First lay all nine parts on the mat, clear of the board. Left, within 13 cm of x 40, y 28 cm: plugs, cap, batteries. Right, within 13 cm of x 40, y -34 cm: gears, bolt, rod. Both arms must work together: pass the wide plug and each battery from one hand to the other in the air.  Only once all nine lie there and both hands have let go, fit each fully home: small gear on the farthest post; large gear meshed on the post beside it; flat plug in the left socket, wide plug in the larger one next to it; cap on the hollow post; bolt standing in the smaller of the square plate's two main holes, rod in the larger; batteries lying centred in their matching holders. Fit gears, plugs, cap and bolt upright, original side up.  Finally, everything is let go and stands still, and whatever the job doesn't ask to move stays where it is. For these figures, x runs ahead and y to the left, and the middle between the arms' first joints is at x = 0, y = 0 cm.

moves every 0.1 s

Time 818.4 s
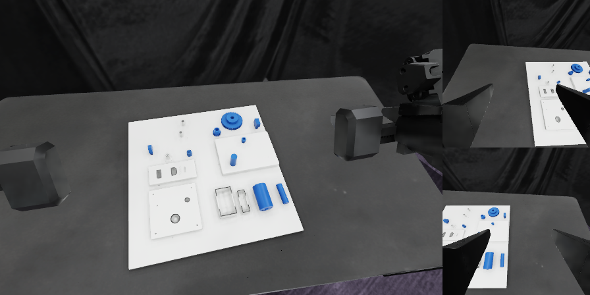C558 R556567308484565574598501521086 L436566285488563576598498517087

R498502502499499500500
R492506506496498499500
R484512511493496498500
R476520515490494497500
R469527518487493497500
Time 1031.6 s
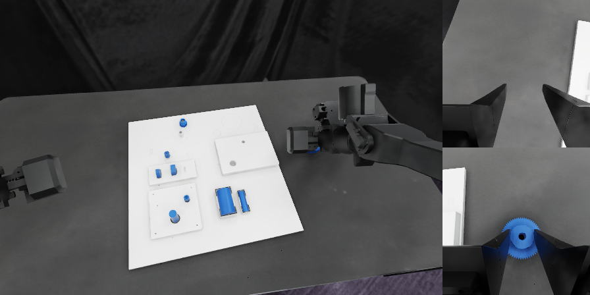C558 R564625337495581559600500508030 L414602287484590540593500538050

R479480512501495500500
R493493504
R501502499
hold
hold
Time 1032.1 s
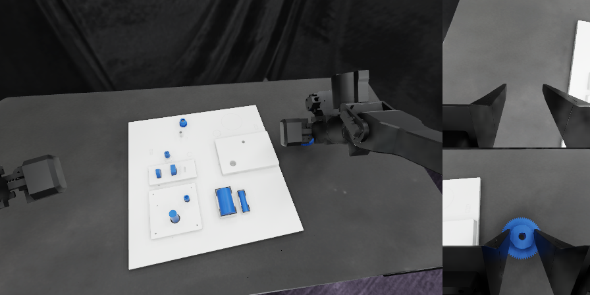C558 R559620339493581559599500512030 L414602287484590540593500538050

hold
hold
R497499502
R486498507500497500500
R470496514500493500500
R454495518500490500500
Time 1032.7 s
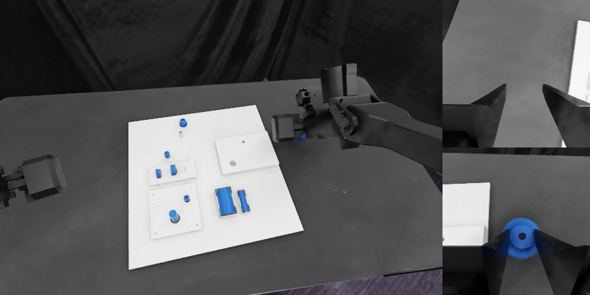C558 R554619342491581559599500516030 L414602287484590540593500538050

R441494519500488500500
R430494517500487501500
R422494514500485500500
R415497507500484500500
R413499500500484500500
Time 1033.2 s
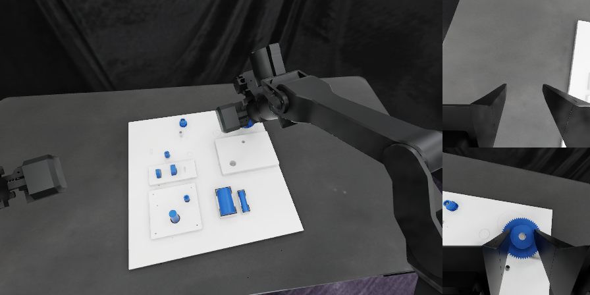C558 R518617350477581555592500539030 L414602287484590540593500538050

R415500493500485500500
R421501487501486501500
R430501483501487501500
R442503482500489500500
R457502485500492500500
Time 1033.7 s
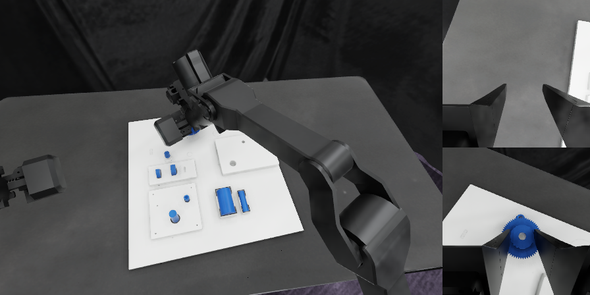C558 R479618343464580548580500561030 L414602287484590540593500538050

R475501491500496500500
R491501497
R498501499
hold
hold
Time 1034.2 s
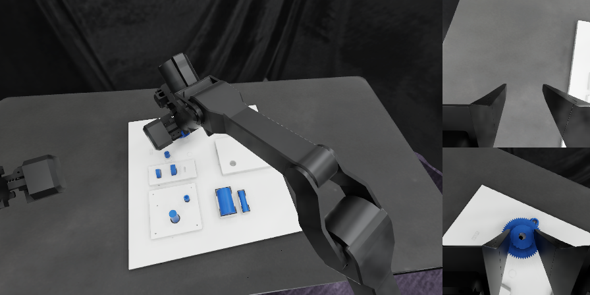C558 R475619341462580546578500563030 L414602287484590540593500538050

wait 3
R500502500
R500504500
R500505500499500499500
R500504500
R500503500
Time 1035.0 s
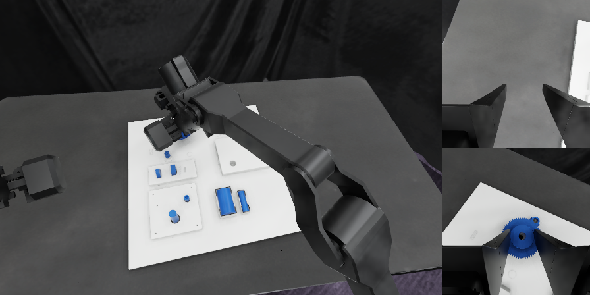C558 R475620341463581546578500563030 L414602287484590540593500538050

R501505499
R500504500
R500503500
R500502500
R500502500
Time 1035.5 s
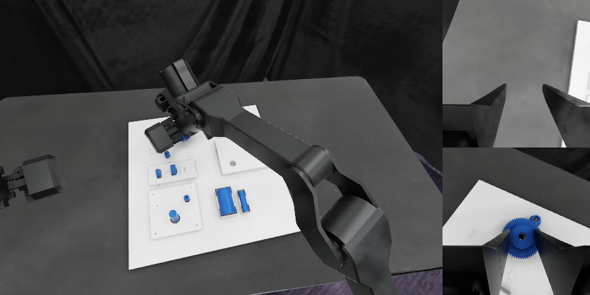C558 R475622341463581546578500563030 L414602287484590540593500538050

R501502500
R501502501
R500505500
R500505500
R500503500
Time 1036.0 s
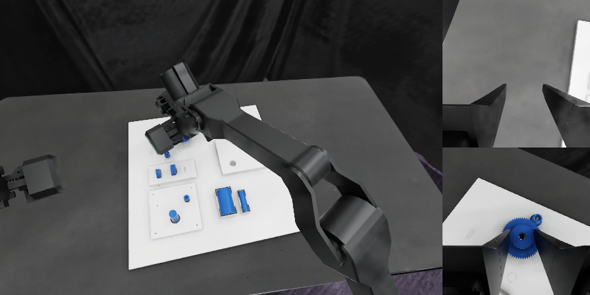C558 R475624341463581546578500563030 L414602287484590540593500538050

R501504500
R500504500
R501506500
R500503500
R501504500
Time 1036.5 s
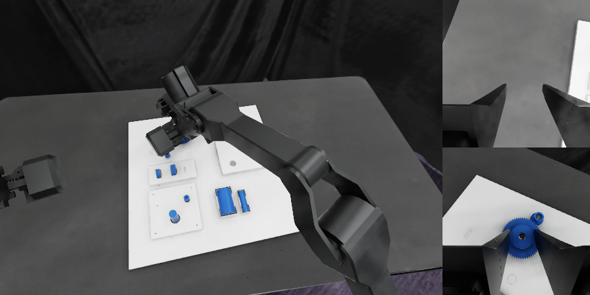C558 R475626341463581546578500563030 L414602287484590540593500538050

R500504500
R499504500
R500502500
R500503500
R501504500
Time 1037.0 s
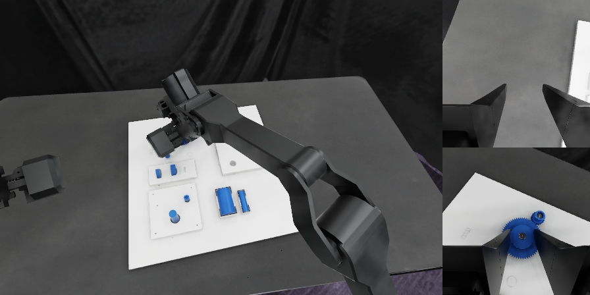C558 R475627341463581546578500563030 L414602287484590540593500538050

R500503500
R500503500
R501504500
R500505499
R500505499
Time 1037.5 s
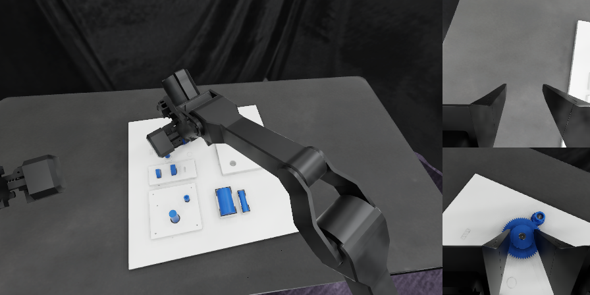C558 R474627341463580547578500563030 L414602287484590540593500538050

R500500500
hold
hold
hold
hold
R500500500500500501514
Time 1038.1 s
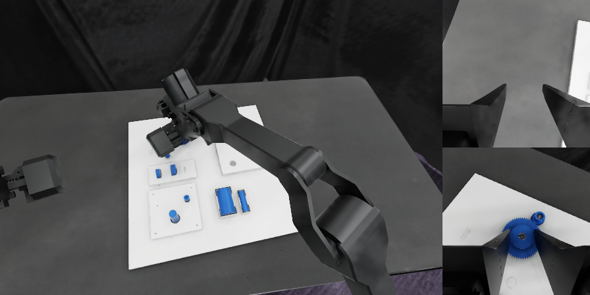C558 R474627341463581546578500563032 L414602287484590540593500538050

R500501500501500500514
R500501499500500500510
hold
hold
hold
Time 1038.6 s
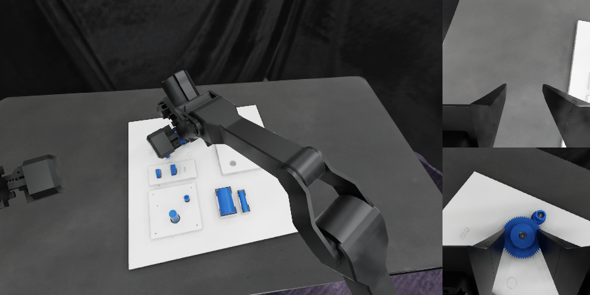C558 R474628341463581546578500563044 L414602287484590540593500538050

hold
R500494500
R500489500
R517479505500503500506
R535473509499506499506
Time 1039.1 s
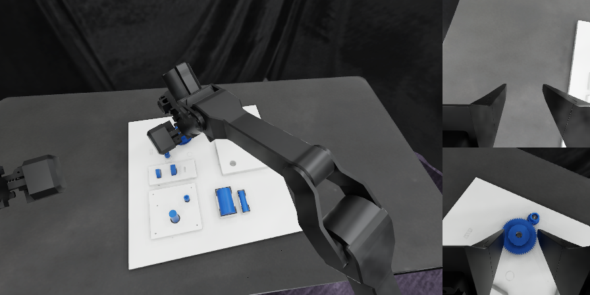C558 R478622342464581547579500561048 L414602287484590540593500538050

R527482507499504499500
R509494502
R497502498
hold
hold
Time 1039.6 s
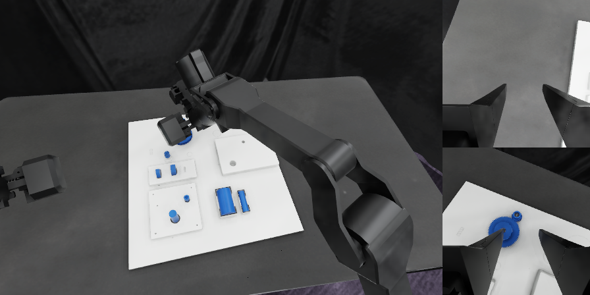C558 R483619343466581547581500558050 L414602287484590540593500538050

hold
hold
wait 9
R508497501500502500500
R531491505499506499500
R561484508497511498500
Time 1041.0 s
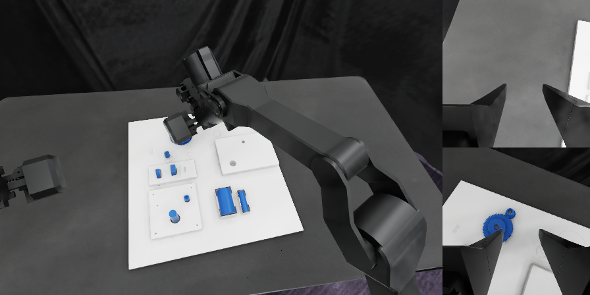C558 R490617344469582548584500555050 L414602287484590540593500538050

R590479506496515498500
R608476497495519498500
R616478484494521498500
R616480470494522498500
R608485458494521498500
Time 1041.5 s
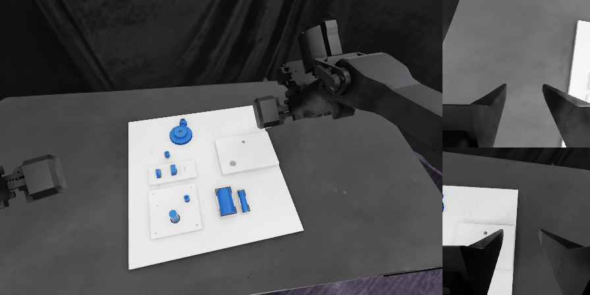C558 R545605338489587548597500523050 L414602287484590540593500538050

R593491452494520499500
R574496452494517500500
R553499459496513500500
R530501473497508500500
R511501488499503500500
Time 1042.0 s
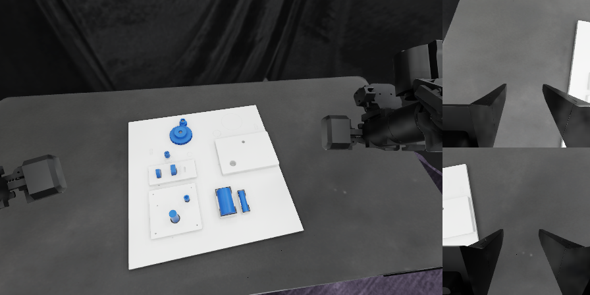C558 R573602320500590543600500501050 L414602287484590540593500538050

R502500497
hold
hold
hold
hold
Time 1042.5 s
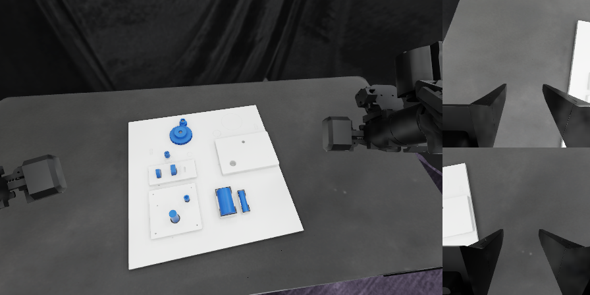C558 R573602319500590543600500500050 L414602287484590540593500538050

hold
hold
hold
hold
hold
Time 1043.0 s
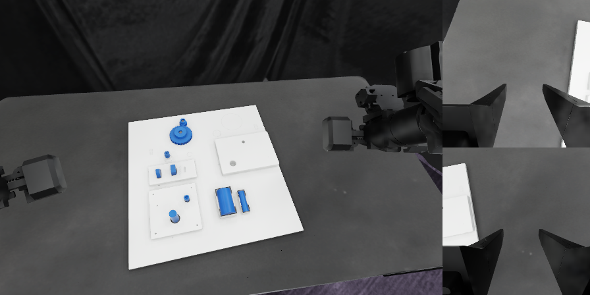C558 R573602319500590543600500500050 L414602287484590540593500538050

hold
hold
hold
hold
hold
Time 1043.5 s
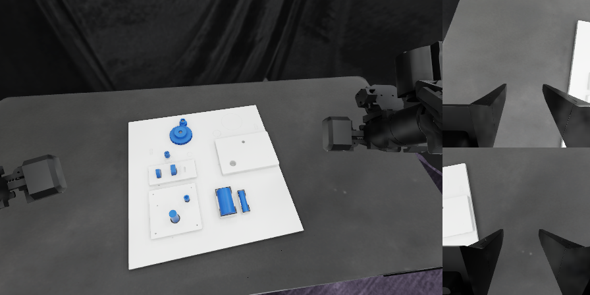C558 R573602319500590543600500500050 L414602287484590540593500538050

done
